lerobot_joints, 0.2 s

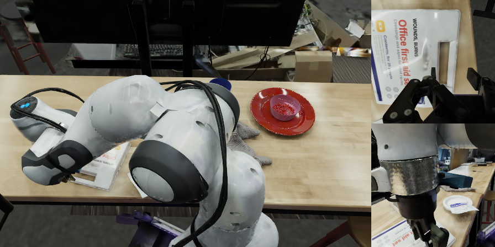R joints 42 6 41 -129 -14 132 -7, 82 523 68, 10 -1 -99, -98 -16 -10, 60. Camera -212 1 908, 58 25 -78, 41 -91 0
{"j1.pos": 42.4, "j2.pos": 6.1, "j3.pos": 40.9, "j4.pos": -128.8, "j5.pos": -14.0, "j6.pos": 132.4, "j7.pos": -6.7, "grip.pos": 68}

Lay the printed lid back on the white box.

{"j1.pos": 42.8, "j2.pos": 4.6, "j3.pos": 42.8, "j4.pos": -131.2, "j5.pos": -16.0, "j6.pos": 135.2, "j7.pos": -2.6, "grip.pos": 68}
